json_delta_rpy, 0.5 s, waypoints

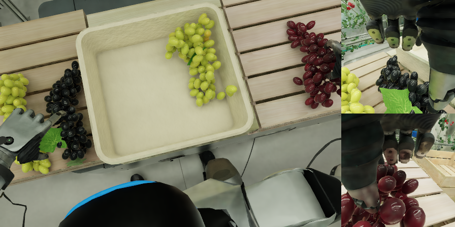R 183 -474 383, 1 -11 -99, -92 40 -6, 61, tips -13 -68 137, -14 -149 137, 3 -89 86, 15 -87 85, 32 -94 83. L 255 185 437, -3 -14 -99, 73 -68 7, 81, tips -8 56 136, -10 158 131, 9 87 86, 22 90 85, 38 96 78. Camera 89 -20 1022, 19 -8 -98, -38 -93 0

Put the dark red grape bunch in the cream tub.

{"right": {"position": {"x": 1.7, "y": 0.8, "z": 0.7}, "rotation": {"roll": -0.3, "pitch": 0.0, "yaw": 0.2}, "grip": 0.00, "thumb": {"thumb_x": 6.2, "thumb_y": -16.4, "thumb_z": -2.5}, "index": {"index_x": 3.9, "index_y": 18.5, "index_z": 1.8}}, "left": {"position": {"x": 0.0, "y": 0.0, "z": 0.1}, "rotation": {"roll": 0.0, "pitch": -0.1, "yaw": 0.0}, "grip": 0.85, "thumb": {"thumb_x": -0.1, "thumb_y": -0.2, "thumb_z": 0.0}, "index": {"index_x": -0.1, "index_y": 0.2, "index_z": -0.1}}}
